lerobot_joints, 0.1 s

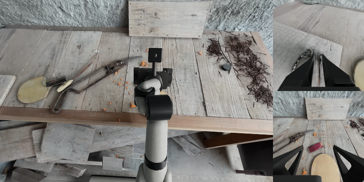R joints -24 9 10 -116 25 78 9, 670 -241 187, 87 0 -50, 0 -100 0, 89. L joints -33 16 38 -66 -11 46 -21, 649 571 47, 74 34 -58, 41 -91 -1, 23. Torso joints 629. Base. Camera 334 -206 624, 48 4 -88, 5 -100 -2
{"right_j1.pos": -24.4, "right_j2.pos": 9.2, "right_j3.pos": 10.1, "right_j4.pos": -116.4, "right_j5.pos": 24.8, "right_j6.pos": 78.0, "right_j7.pos": 8.8, "right_grip.pos": 99, "left_j1.pos": -32.8, "left_j2.pos": 15.6, "left_j3.pos": 38.5, "left_j4.pos": -66.4, "left_j5.pos": -10.6, "left_j6.pos": 46.4, "left_j7.pos": -20.9, "left_grip.pos": 25, "t1.pos": 628.7, "forward.pos": 0.0, "left.pos": 0.0, "turn_left.pos": 0.0}

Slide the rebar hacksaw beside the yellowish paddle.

{"right_j1.pos": -24.4, "right_j2.pos": 9.2, "right_j3.pos": 10.1, "right_j4.pos": -116.4, "right_j5.pos": 24.8, "right_j6.pos": 78.0, "right_j7.pos": 8.8, "right_grip.pos": 99, "left_j1.pos": -32.8, "left_j2.pos": 15.6, "left_j3.pos": 38.5, "left_j4.pos": -66.3, "left_j5.pos": -10.4, "left_j6.pos": 46.4, "left_j7.pos": -20.8, "left_grip.pos": 29, "t1.pos": 628.7, "forward.pos": 0.0, "left.pos": 0.0, "turn_left.pos": 0.0}
